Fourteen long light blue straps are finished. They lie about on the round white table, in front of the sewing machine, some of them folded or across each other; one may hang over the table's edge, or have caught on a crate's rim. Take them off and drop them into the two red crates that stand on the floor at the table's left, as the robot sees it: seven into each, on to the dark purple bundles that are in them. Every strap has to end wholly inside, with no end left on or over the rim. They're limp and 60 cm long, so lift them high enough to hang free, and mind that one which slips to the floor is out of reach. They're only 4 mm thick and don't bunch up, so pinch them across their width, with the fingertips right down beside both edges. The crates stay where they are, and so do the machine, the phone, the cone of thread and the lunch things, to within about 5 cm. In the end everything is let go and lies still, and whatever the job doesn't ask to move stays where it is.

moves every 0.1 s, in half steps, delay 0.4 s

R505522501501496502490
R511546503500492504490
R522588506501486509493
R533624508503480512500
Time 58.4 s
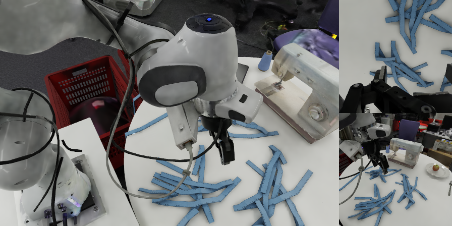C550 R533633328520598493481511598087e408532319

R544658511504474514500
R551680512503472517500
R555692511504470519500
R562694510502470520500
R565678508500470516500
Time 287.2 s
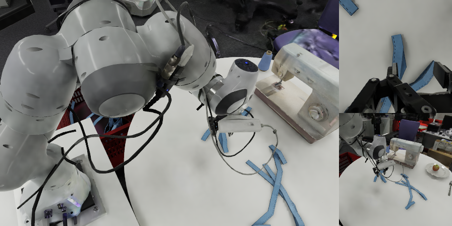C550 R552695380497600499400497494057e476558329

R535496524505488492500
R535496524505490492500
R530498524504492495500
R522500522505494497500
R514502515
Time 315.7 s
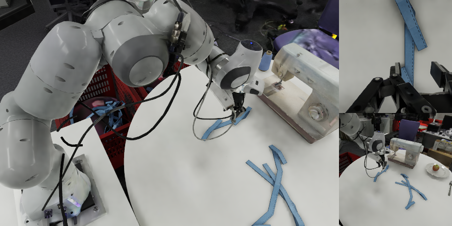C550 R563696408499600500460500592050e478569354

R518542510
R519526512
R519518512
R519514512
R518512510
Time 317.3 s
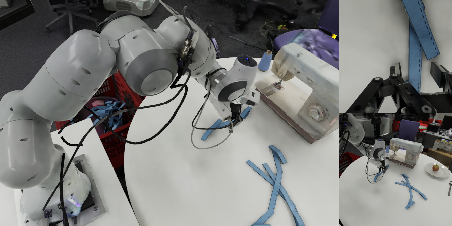C550 R564711409500600500461500592050e483578357

R496498498
R496498498
R496498498
R496498498
R496498498
R496498498
R496498498
R496498498
R496498498
R496498498
R496498498
R497496499
R497496499
R499496498
R499494498
R499494498
R500496500500500500460
R500498500500500500460
R499500498500500500460
R499502498500500500462
R500500500500500500471
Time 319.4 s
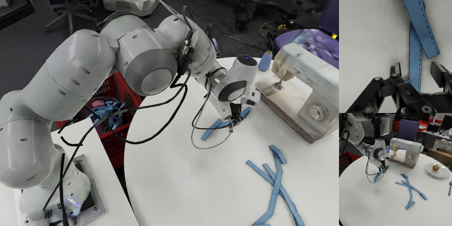C550 R565711408500600500460500592048e482578357

R500500500500500500480
R500500500500500500481
R500500500500500500481
hold
hold
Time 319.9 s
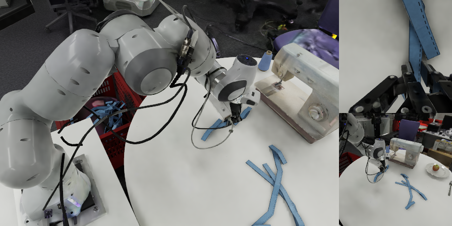C550 R564710408500600500460500592019e482577357

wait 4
R500490500
R500478500
R500456500
R498436501
R492406502
R486384504
R477356511
R468338517
R459330524
R453328530503502505490
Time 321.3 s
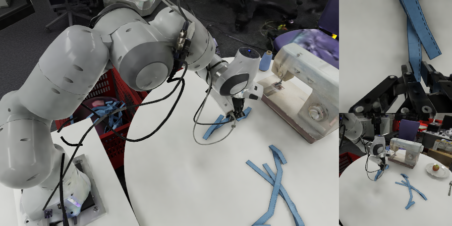C550 R566701409501600500460501592019e479572356

R440336544503504505490
R431346557503504505490
R418364578503504505490
R409378593
R399396608
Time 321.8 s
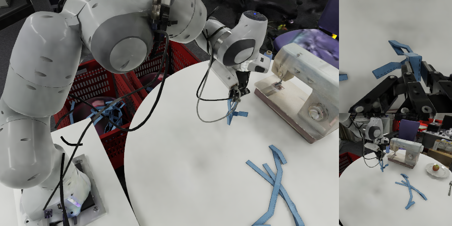C550 R563671412502600499459502591019e469558353

R398408618
R404426617
R414440611
R432456593
R448468577
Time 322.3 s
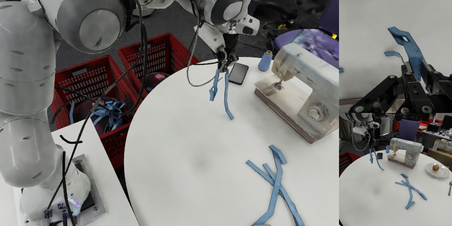C550 R548645426502600499460502591019e458548353

R466478557
R480484542
R492490530
R499494522
R501496521
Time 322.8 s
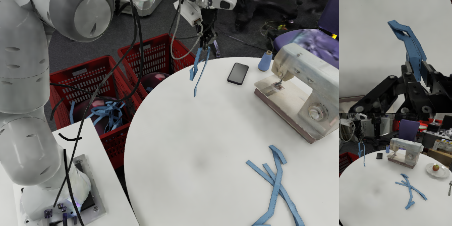C550 R532636443502600499460501592019e452546356

R500496519
R501496518
R502496520
R501498521
R500502519
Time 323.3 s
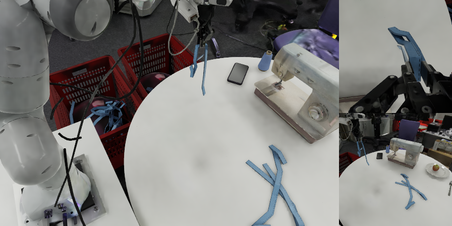C550 R530634445502600499460501592019e451546356

R501506513
R501506506
hold
hold
R499496498
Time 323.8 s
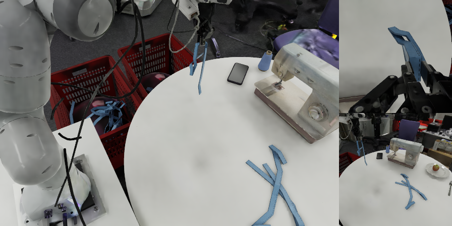C550 R530633447500600500461500592019e452547357

R498496497
R498498497
R498498497
R498498497
R498498497
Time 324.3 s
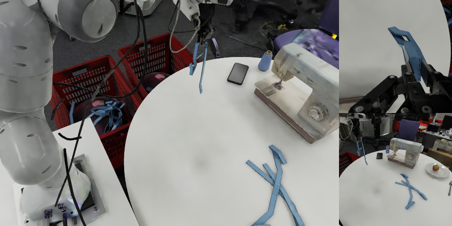C550 R530634448500600500461500592019e453548358

R498498497
R498498497
R498498497
R498498497
R498498497
R498498497
hold
hold
hold
R498502497
R499502498
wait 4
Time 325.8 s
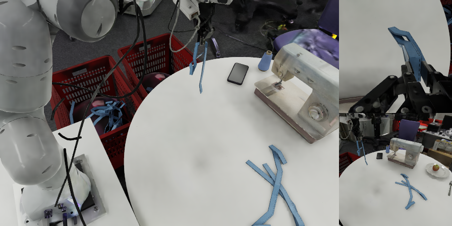C550 R530634448500600500461500592019e453548358

R491500519502496499490
R480502542505494497490
R457502581510490494490
R443502615514488492490
R428504645517488490490
R421506665519488489490
R423512676521488488490
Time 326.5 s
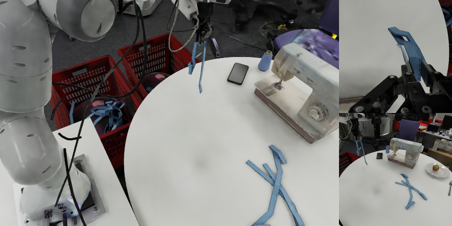C550 R528634450500600501459499591019e452548358

R428514682521486488490
R437522684520486486490
R441528688520486486490
R446548688521488485490
R447564689522488487490
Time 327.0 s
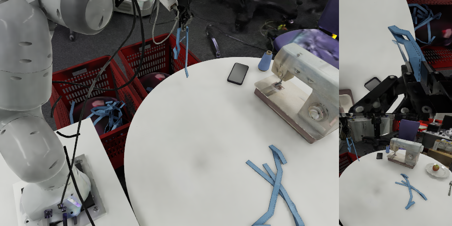C550 R511632475504599513450491586019e448549364

R454590682522488487490
R460608677522488487490
R471630663522488487490
R478646652521488485490
R489664634523488484490
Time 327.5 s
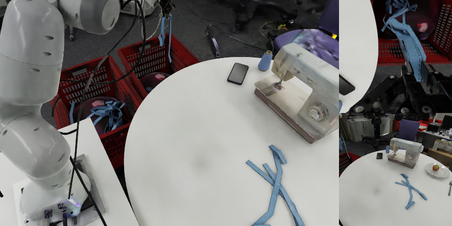C550 R494638506509596526440484578019e447559377

R495674621523488484490
R504668602523488484490
R509658585521488485490
R513628569518488487490
R516604558515490486490
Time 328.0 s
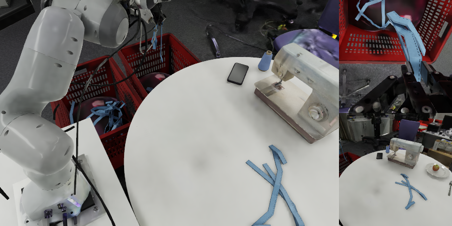C550 R485662530511592539431479570019e447579392

R517572548513492487490
R514552540512494488490
R512534532508496490530
R511524526507496491530
R509516520505498492530
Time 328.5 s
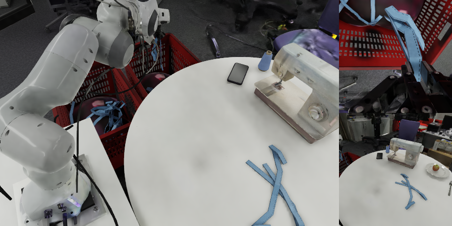C550 R483688540512587548426475563019e447601400

R509516516505498492522
R507516512503498494513
R507518508503498494505
R507518508501498495500
R507518508501498495500
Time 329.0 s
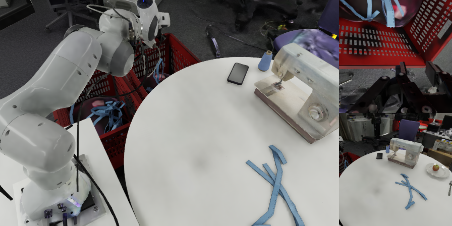C550 R484692543513585551425475561040e446609401

R507516508
R504510507
R503502505
R502496503
R503494501
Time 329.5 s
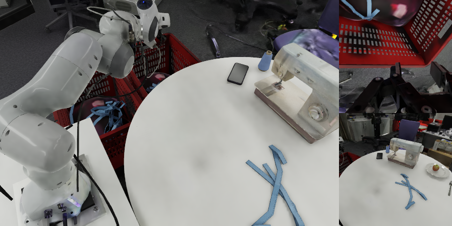C550 R485693544513585552424475560049e446611401

R502496499
hold
R500502496
R500502496
R498502497
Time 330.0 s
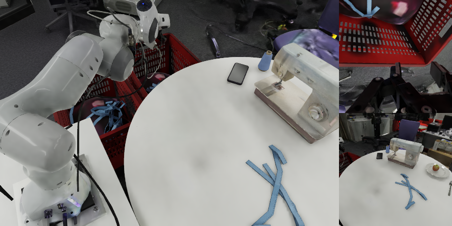C550 R485694545515584552423476560049e445614402

R498502497
R498502497
R498502497
R498502497
R498500497
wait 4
R510496478
R519494457497500499500
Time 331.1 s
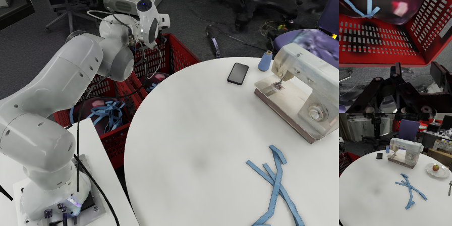C550 R485694545515584552423476560049e446613401

R539488417494498501500
R552484383489498502500
R566478348488496503500
R565474322486492504500
R557474306484490505500
R543480298482490506500
R535478300484490505500
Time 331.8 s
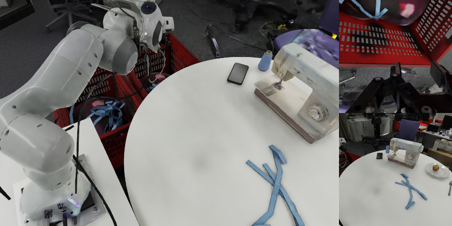C550 R492694536515585551423477560049e451603398

R536472309487490505500
R539468314487490505500
R543466321490490506500
R548464325491492505500
R548464330490492503500
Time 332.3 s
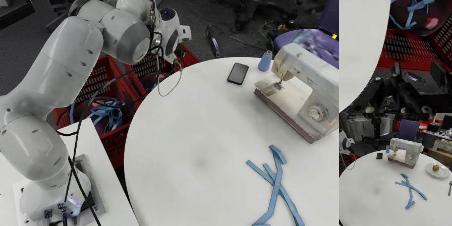C550 R510692503513589543422483560049e463580383

R550464333490492503500
R552464337489492504500
R554464340489492504500
R558462343490490503500
R560462346490490503500
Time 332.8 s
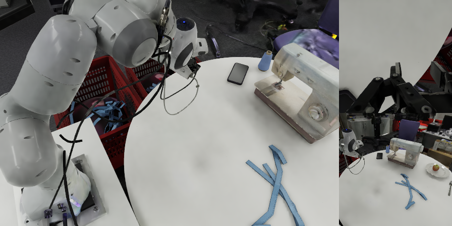C550 R523689469510593536420486559049e470566364

R563462347490492503500
R565464350490492503500
R567464354492492502500
R568466355492492502500
R569466357492492502500
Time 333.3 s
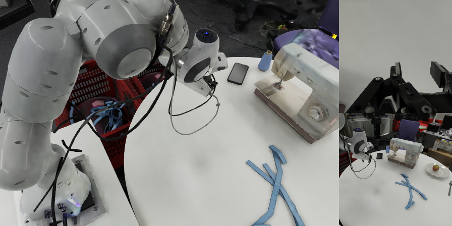C550 R537687435507596527418490557049e471557347

R572470358492492502500
R576474358494492501500
R583478358494492501500
R589482359494492501500
R593488362494492501500
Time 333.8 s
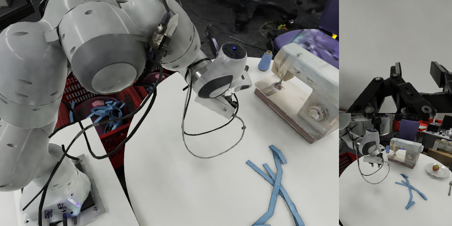C550 R550684401504598519417493555049e470553335

R595494362494490501500
R601506364494490501500
R605518364494490501500
R609534362491490501500
R610544361491490501500
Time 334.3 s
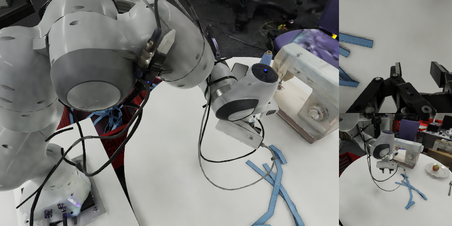C550 R562683369502599511415496553049e470552326

R605550375493490500500
R602552389494492501500
R591548414496492500500
R581542433496492500500
R567532460497494499500
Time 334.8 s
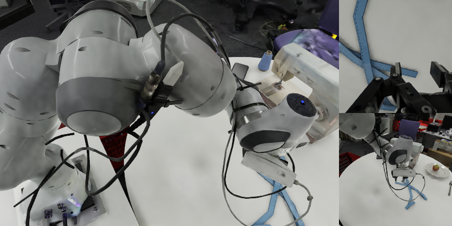C550 R575686338500600504414498550049e476558319

R556524476499494498500
R546514491
R539506500
R533502504
R531502505
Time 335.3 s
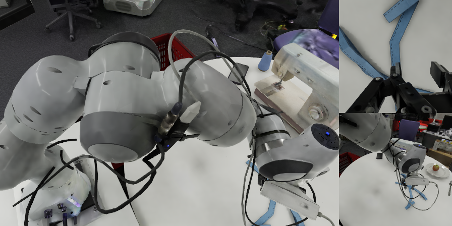C550 R584694320499600500412499548049e483568315

R529502506
R529502506
R527502507
R523500507
R515498505
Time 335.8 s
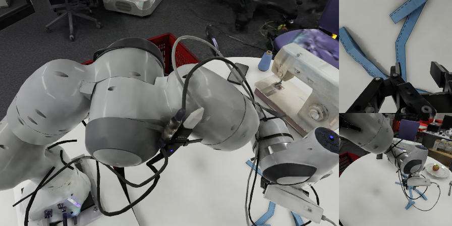C550 R586695319499600500412499548049e484570314

R506498503
hold
hold
R497498499
R497498499
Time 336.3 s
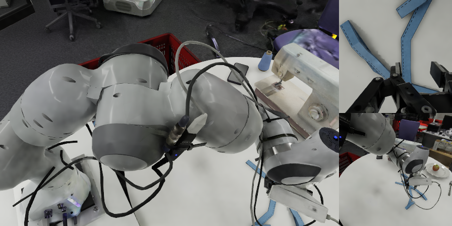C550 R590696320500600500411500546049e486573314

R497498499
R497498499
R497498499
R497498499
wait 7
R501512497
R505528497500498500500
R507552496
R510576494500496500500
R513580495
R520576495
R521560497
R524544497
R522530498499498494500
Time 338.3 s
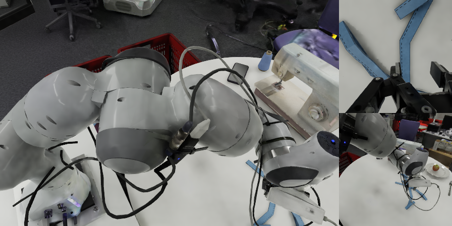C550 R588700320498600500411498545049e487575314

R523522500499498494500
R522518498
R521516499
R521514499
R521514499
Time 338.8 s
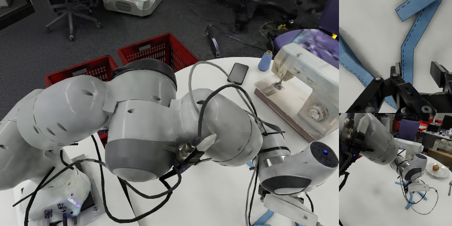C550 R588709319497600501411497545049e489580313

R521514499
R521514499
R516514500
R512510500
R507506500
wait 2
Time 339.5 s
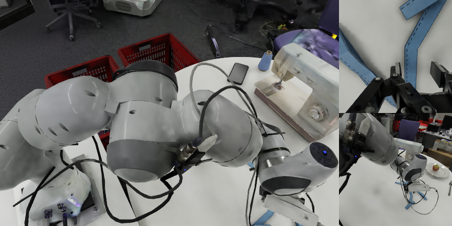C550 R590710319499600501410499544049e490581313

hold
hold
R496498500
R496498500
R496498500
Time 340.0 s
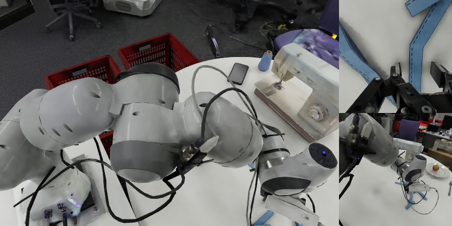C550 R591711319500600500410500544049e491583314

R496498500
R496498500
R496498500
R496498500
R496498500
R496498500
R496498500
R496498500
R496498500
R496498500
R497496499
R497496499500502500460
R497496499500502500460
R497496499500502500460
R497496499500502500463
R498498501500502500472
R500500500500502500480
R500500500500502500481
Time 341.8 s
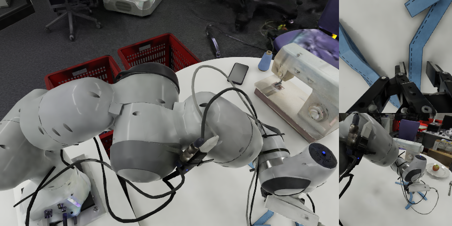C550 R591711319500600500410500544032e491582314

R500500500500502500481
hold
hold
hold
hold
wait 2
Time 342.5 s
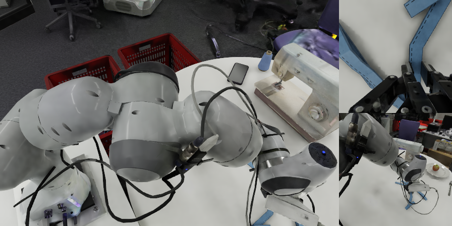C550 R591711319500600500410500544019e490582314

R501490502
R501478502
R501454502
R499434503
R493402509
R490380515
R487352529
R481332539
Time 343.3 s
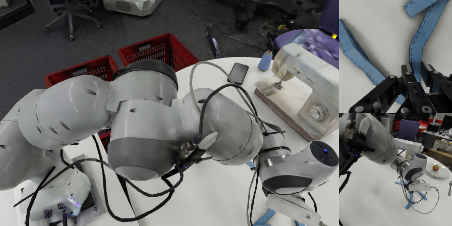C550 R591707319501600500411501545019e489580314

R479322547
R477320551
R472328563
R467336573
R457352593
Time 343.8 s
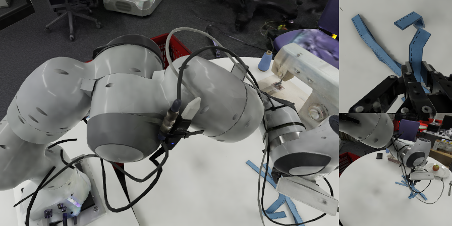C550 R592683322501600500411501546019e483568316

R451364606
R439382622
R433396630
R426414639
R424424642
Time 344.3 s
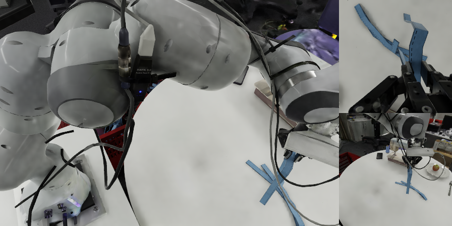C550 R588650335501600500411501545019e472554322

R428440633
R432452621
R446464597
R457472577
R472480551
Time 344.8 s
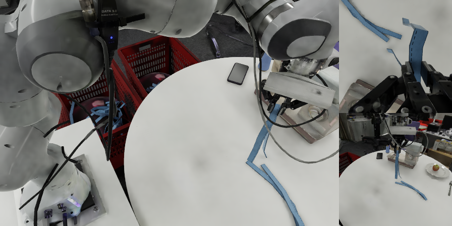C550 R575631362500600500411500545019e461545329

R484486535
R492490518
R499494510
R501494506
R501494506
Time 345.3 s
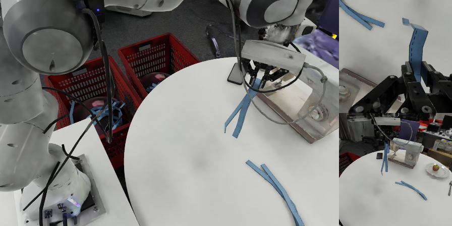C550 R565625379500600500411501545019e455542334

R503494505
R503494505
R503494505
R503494505
R505494504
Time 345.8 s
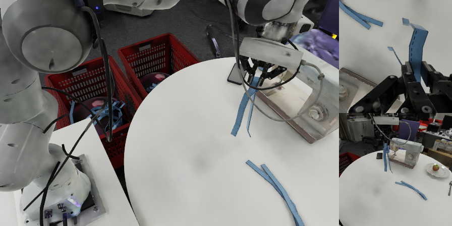C550 R565624380500600500411500545019e455542334

R504496502
R505498501
R503502501
R503504501
R503504501
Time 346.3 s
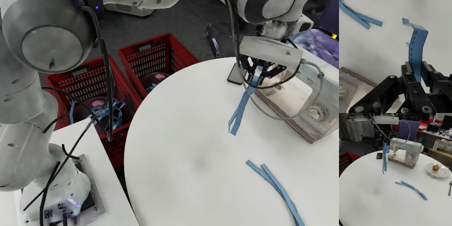C550 R564624381500600500411500545019e455542334

R503504501
R503504501
R503504501
R503504501
hold
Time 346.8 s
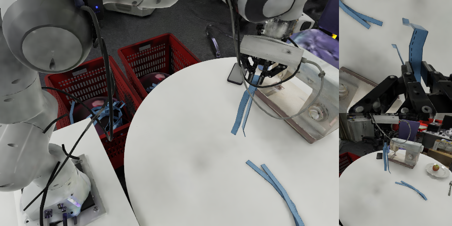C550 R565623381500600500411500545019e455542334

hold
hold
hold
hold
hold
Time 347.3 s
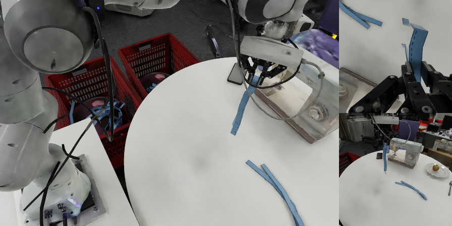C550 R565624381500600500411500545019e455542334

hold
hold
hold
hold
hold
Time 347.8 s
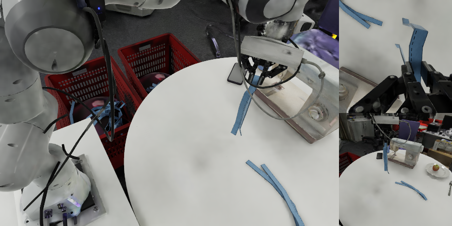C550 R565624381500600500411500545019e455542334

hold
hold
hold
hold
hold
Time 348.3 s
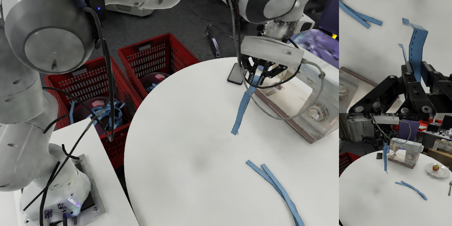C550 R565624381500600500411500545019e455542334

hold
hold
hold
hold
hold
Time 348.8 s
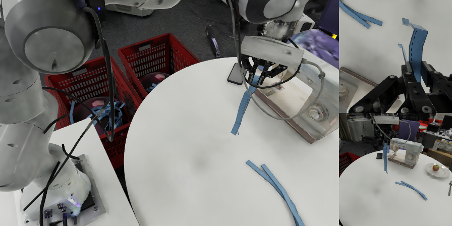C550 R565624381500600500411500545019e455542334

hold
hold
hold
hold
hold
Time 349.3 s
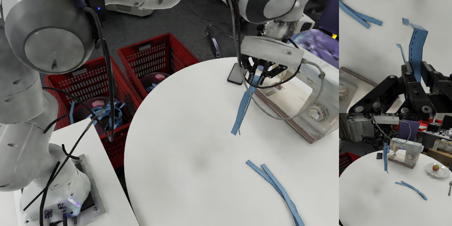C550 R565624381500600500411500545019e455542334

hold
hold
hold
hold
hold
